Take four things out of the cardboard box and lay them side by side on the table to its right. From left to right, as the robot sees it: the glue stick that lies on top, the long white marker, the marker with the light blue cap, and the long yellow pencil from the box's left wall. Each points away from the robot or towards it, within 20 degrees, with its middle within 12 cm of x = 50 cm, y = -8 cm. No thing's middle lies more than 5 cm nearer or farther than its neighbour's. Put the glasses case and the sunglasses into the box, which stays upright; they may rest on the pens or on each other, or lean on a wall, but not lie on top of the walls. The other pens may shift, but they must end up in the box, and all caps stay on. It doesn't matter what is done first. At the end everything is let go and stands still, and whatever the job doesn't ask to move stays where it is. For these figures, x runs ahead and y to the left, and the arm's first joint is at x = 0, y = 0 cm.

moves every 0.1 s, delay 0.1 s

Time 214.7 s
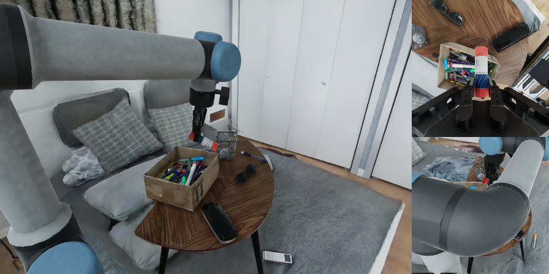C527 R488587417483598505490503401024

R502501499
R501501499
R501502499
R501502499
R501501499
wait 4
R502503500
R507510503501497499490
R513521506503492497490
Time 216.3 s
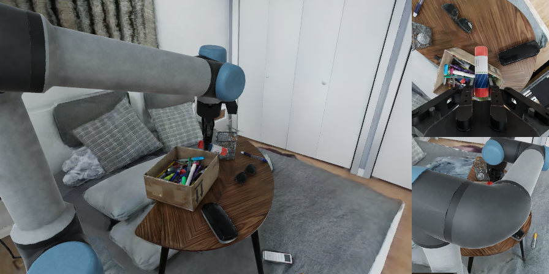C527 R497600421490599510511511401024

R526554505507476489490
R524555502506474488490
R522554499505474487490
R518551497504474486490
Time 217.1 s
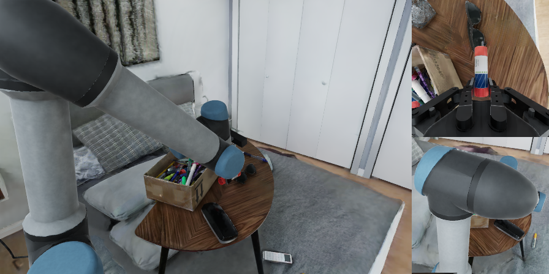C527 R510635420512597523570508429024

R503524492500484491490
R501518493500489493490
R500511495500493496490
R499505497500497498490
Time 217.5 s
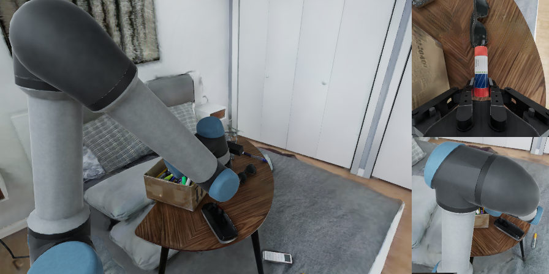C527 R511642417518595526580501441024

R499502498
hold
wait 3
R500505500
R500511500
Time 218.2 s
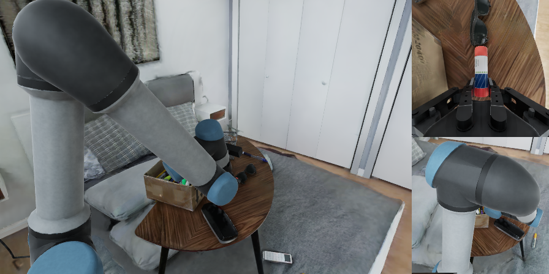C527 R511642417518595525581500441024

R500511500
R499508500
R500504500
R500504500
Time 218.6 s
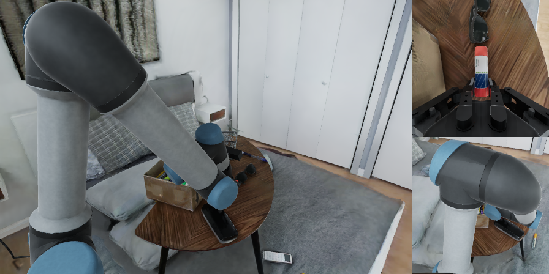C527 R511646417518595525581500441024

R500502501500500500514
R499502501500500500508
R499501500500500500508
hold
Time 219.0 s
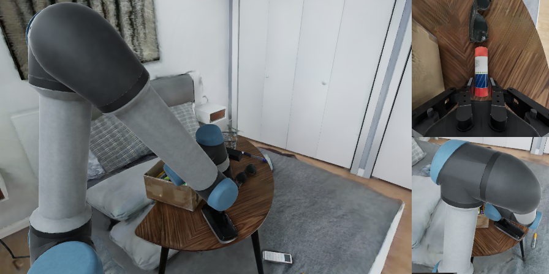C527 R511646417518595525581500441033

R500497500
R500495501
R500490501
R500487501
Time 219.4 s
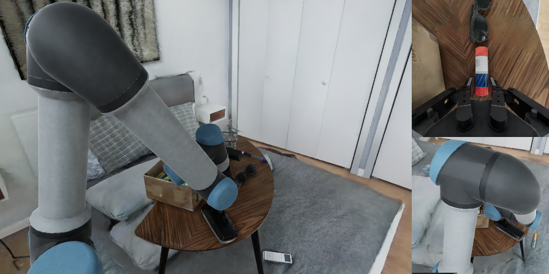C527 R511645417518595525581500441032

R500484501
R501484501
R501484501
R501483501
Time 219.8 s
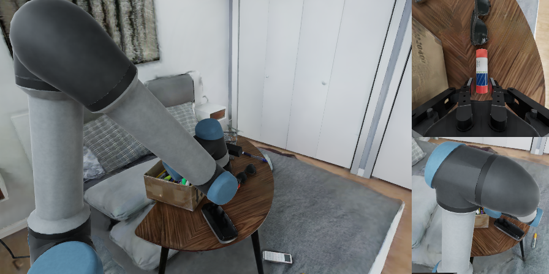C527 R511641417518595525581500441032

R501483501500500500489
R501483501500500500489
R501489501500500500490
R500494501
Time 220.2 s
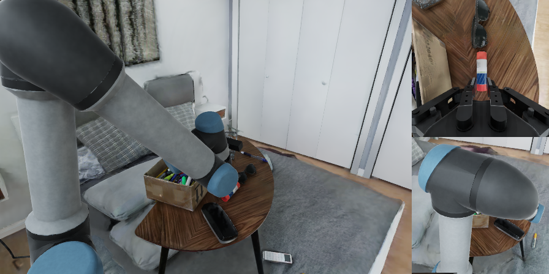C527 R511636417518595525581500441021

R500497501
R501498501
R501498501
R501498501
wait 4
R495496499497498498500
R484486497491492495500
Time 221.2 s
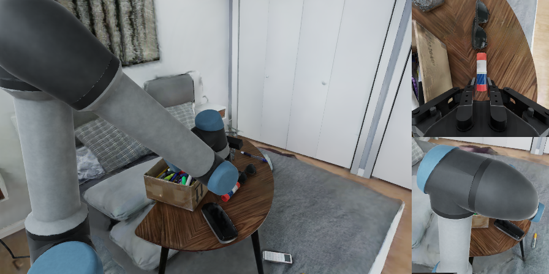C527 R511635417518595525581500442021

R471471493482485491500
R461456489476479487500
R459447485473477485500
R464449484476478486500
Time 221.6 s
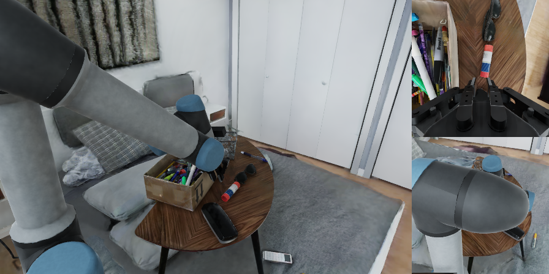C527 R499622413528596504590475465021

R476462487484485490500
R488482494493493495500
R496495499
R499501501
